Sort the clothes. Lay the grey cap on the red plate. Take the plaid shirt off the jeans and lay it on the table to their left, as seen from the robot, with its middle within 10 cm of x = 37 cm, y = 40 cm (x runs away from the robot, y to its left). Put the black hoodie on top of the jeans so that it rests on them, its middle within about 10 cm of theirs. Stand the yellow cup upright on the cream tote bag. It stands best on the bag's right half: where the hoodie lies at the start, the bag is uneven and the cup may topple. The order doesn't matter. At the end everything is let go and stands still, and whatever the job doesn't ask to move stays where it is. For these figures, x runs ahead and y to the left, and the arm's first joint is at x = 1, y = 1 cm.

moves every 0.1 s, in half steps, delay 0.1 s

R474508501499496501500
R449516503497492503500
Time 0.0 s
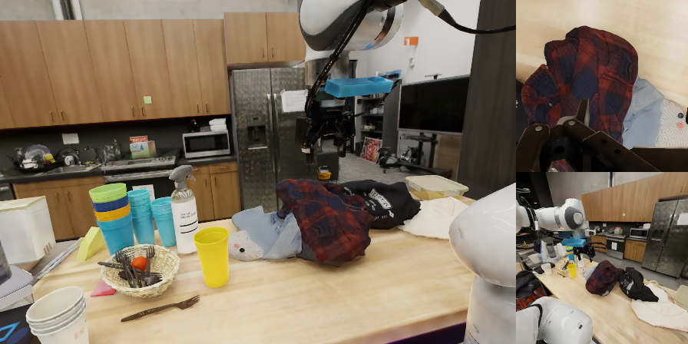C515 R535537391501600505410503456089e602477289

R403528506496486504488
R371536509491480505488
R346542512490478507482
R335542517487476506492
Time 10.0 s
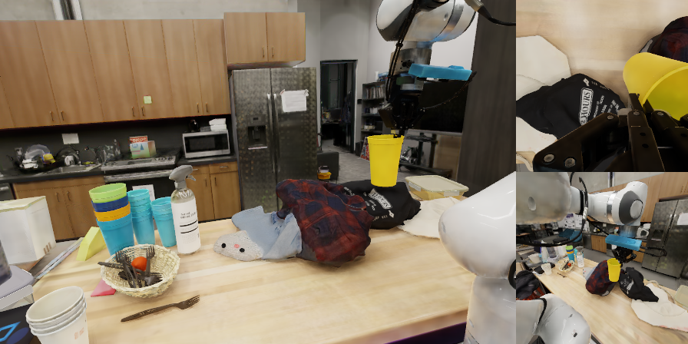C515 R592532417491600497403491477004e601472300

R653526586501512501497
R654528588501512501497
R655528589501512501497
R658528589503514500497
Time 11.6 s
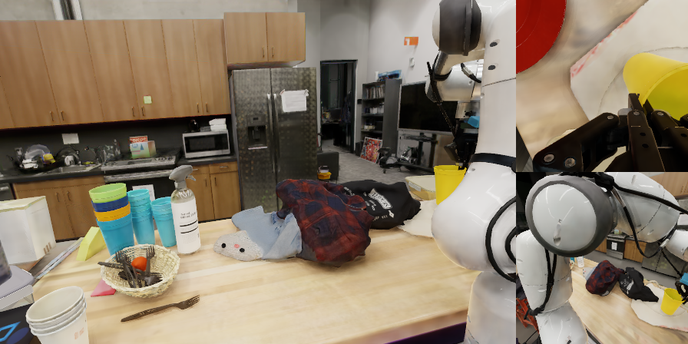C515 R662568449492600496401492506004e599472356

R503552506510496505497
R500540506510496505497
R500534506511496503497
R498524507511496503497
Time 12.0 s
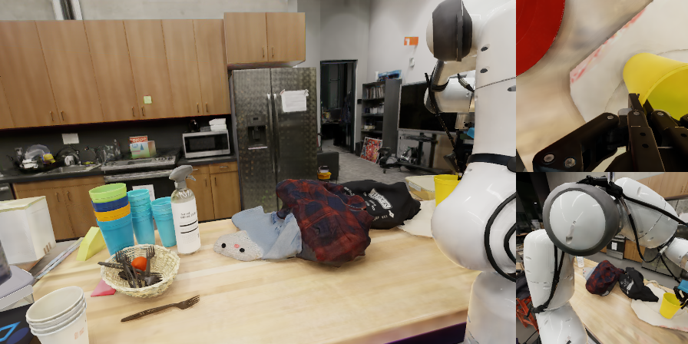C515 R662576449492600496401492506004e599473360

R497516505511496503497
R497510505510496505497
R497508505510496505497
R497506505510496505497
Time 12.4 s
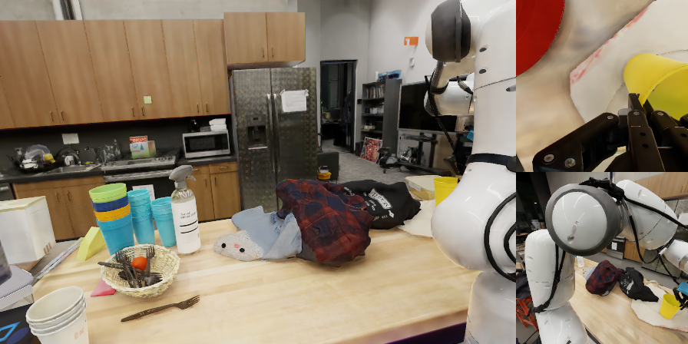C515 R662577449492600496401492506004e599473360

R497506505510496505497
R498506504508496503497
R499504501
hold
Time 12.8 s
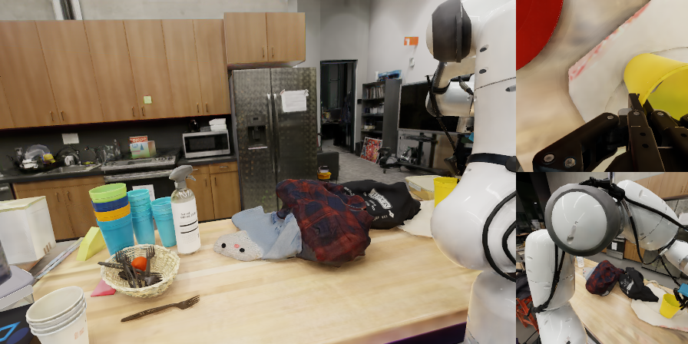C515 R663578450490599500401490504004e599473360

R494500500
R493500498
R495500497
R496500498
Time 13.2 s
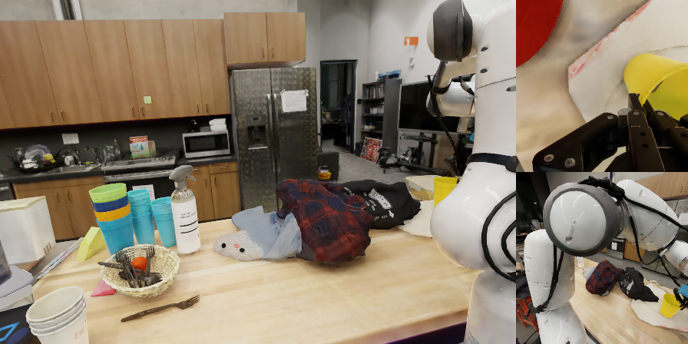C515 R663578450490600501401490504004e600473360

R497500497
hold
hold
hold
R499500499497502500537
